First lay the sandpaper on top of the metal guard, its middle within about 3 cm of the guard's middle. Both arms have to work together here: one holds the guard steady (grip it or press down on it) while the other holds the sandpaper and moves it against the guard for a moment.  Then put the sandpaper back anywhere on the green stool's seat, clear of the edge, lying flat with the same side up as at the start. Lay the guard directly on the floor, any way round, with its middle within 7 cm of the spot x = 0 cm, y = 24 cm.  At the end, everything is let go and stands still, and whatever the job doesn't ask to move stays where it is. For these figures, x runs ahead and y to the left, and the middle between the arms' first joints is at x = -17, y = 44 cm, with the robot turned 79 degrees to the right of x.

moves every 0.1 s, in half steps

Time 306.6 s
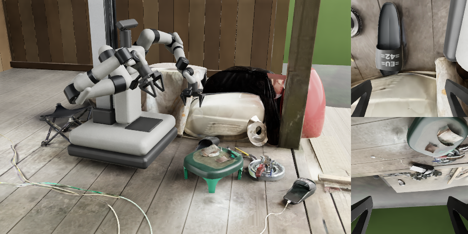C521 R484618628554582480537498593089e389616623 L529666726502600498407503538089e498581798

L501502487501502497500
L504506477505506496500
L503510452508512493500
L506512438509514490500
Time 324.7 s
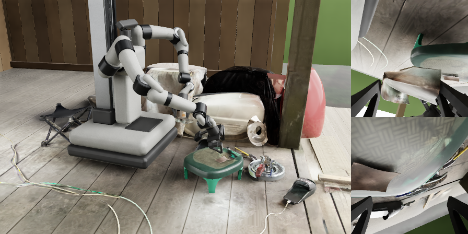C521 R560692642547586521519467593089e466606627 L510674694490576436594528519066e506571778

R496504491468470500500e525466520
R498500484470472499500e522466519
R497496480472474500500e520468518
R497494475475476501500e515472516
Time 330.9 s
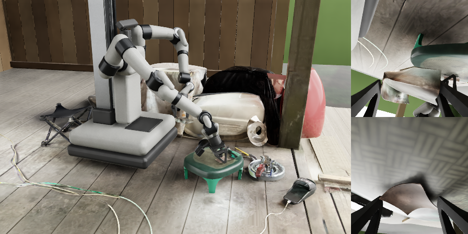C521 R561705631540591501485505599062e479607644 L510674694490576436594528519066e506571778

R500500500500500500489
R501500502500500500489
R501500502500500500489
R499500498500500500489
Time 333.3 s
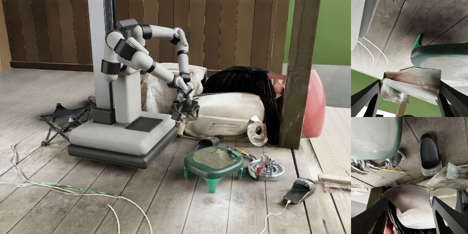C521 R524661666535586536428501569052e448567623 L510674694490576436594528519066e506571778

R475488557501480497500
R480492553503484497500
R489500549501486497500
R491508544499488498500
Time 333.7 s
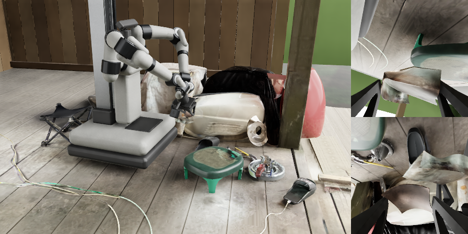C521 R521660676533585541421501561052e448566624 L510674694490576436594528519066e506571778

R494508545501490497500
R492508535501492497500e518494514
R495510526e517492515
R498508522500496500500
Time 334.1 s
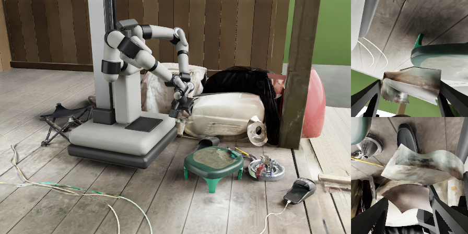C521 R518662683530585544418500557052e451566626 L510674694490576436594528519066e506571778

R506502517
R505504513
R504504511499498498500
R504502509
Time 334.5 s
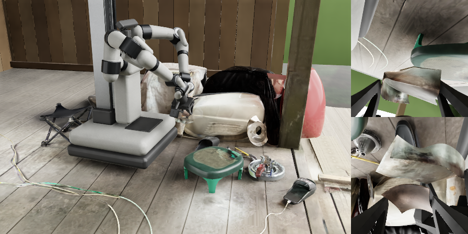C521 R518663685530585544417501555052e453566627 L510674694490576436594528519066e506571778

R504504509
R503508507
R502508506
R501504504
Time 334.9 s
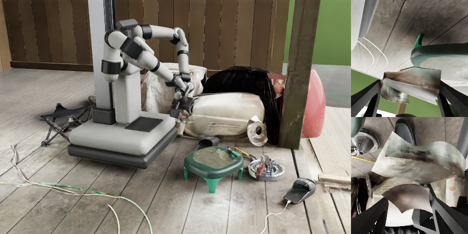C521 R519663687530585544416501555052e454566627 L510674694490576436594528519066e506571778

R502502499e505494507
R504502499e505494507
R504502499
R506498498
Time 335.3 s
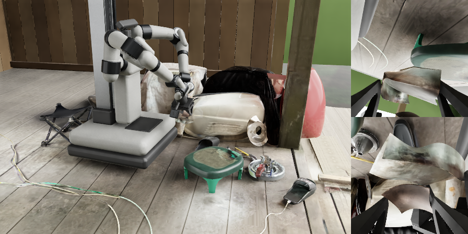C521 R518664687530585544416501555052e455566627 L510674694490576436594528519066e506571778

hold
hold
R504504499500500500490
R505508496
R503510497
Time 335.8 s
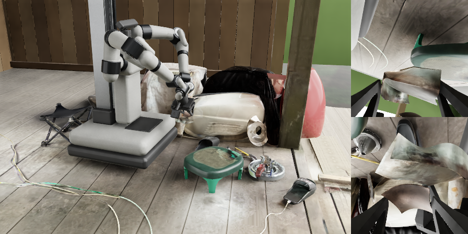C521 R520664686531585543417502555052e455566628 L510674694490576436594528519066e506571778

R502510499
R500512500
R500512500
R499512498
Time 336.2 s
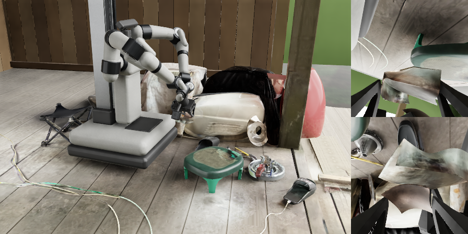C521 R521666685531584543417502556052e456568628 L510674694490576436594528519066e506571778

R499514498
R498512501503498501490
R496512501e509498507
R494514502e510496509
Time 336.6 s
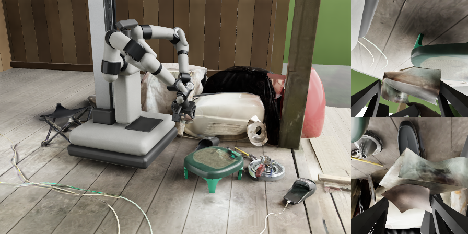C521 R521669685531584544417501556052e457569628 L510674694490576436594528519066e506571778

R493512503
R497504503
R499506503
R498508501
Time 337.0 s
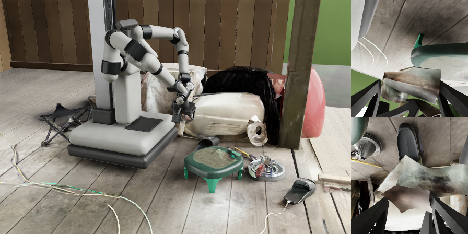C521 R521670685531584544417501555051e458569629 L510674694490576436594528519066e506571778

R497508503
R496510501
R496512501
R500500500
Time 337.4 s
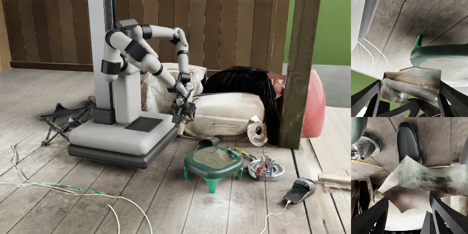C521 R521670686531584545417501555051e459570629 L510674694490576436594528519066e506571778

R500500500
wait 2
R504504499
R509504496
R515502494
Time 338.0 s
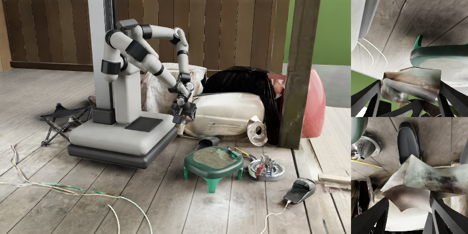C521 R523671685531584545417501555050e459570629 L510674695490576436594528519066e506571778

R513502495
R497502503
R487502505
R476502505
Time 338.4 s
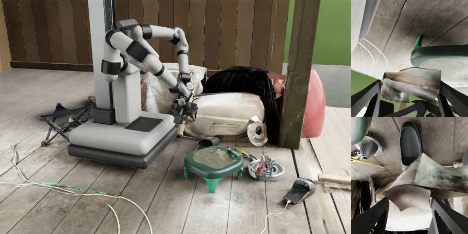C521 R523671685531584545417501555050e459570629 L510674694490576436594528519066e506571778

R471502507
R471504503
R475504503e493486505
R492502501e500490506
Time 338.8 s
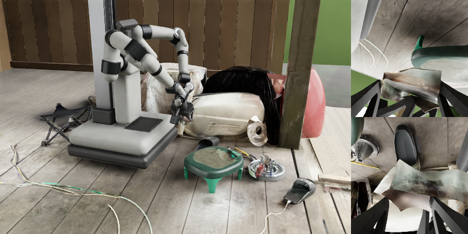C521 R519672686530584545417501555050e458569629 L510674695489576436594529519066e506571778

R506500498
R515502499
R524500495
R519500499
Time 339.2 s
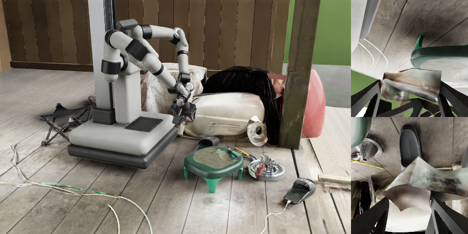C521 R522671684531584544417502555050e459569630 L510674695490577436594528519066e506571778

R512502504
R498502507
R485502506
R479502506
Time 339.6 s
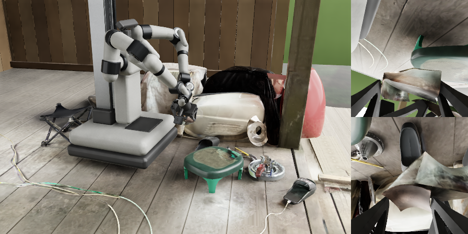C521 R523671685531584545416502555050e460569630 L510674695490577437594528519066e506571778

R477502507
R477502502
R481502501
R484502502
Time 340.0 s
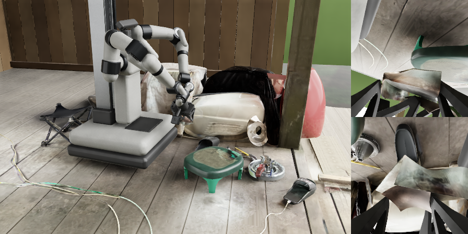C521 R520672686530584545416501555050e459569629 L510674695490577437594528519066e506571778

R485502501
R482502503
R485502501
R490502502
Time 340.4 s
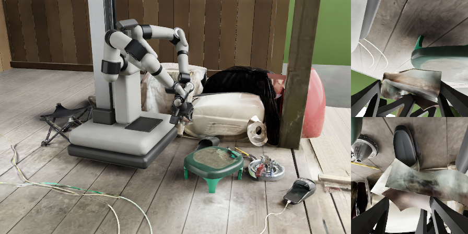C521 R518672686530584545416501555050e458568629 L510674694490577436594528519066e506571778

R492502501
R492502501495500504490
R491504499488500509490e514484520
R496502500490500506515e513486518
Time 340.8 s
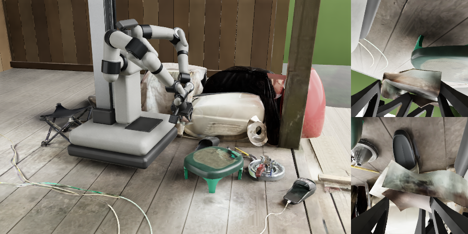C521 R517672686528586542417500555051e459567631 L510674694490576436594528519066e506571778

R499500503496498501515
R499502498498500501511
R499502496
R499502496
